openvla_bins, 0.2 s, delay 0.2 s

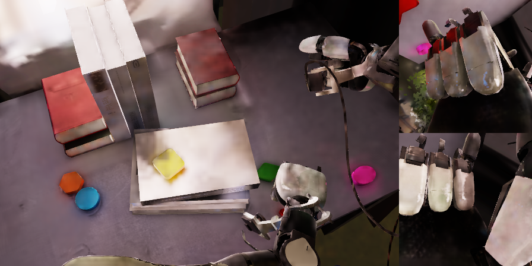R 238 -172 727, -56 -68 48, -54 -14 -83, 48, tips 38 109 73, 41 36 79, 25 77 8, 41 75 -4, 54 73 -18. L 214 162 717, 57 48 67, 18 -87 46, 71, tips 34 -119 80, 33 -23 83, 24 -73 13, 39 -71 1, 54 -71 -12. Camera 738, 0 -47 -88

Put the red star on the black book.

128 128 128 128 128 128 139 128 128 128 128 128 128 128 128 128 128 128 128 128 128 128 128 130 131 128 128 128 205 128 128 128 128 128 128 128 128 128 128 128 128 128 128 128
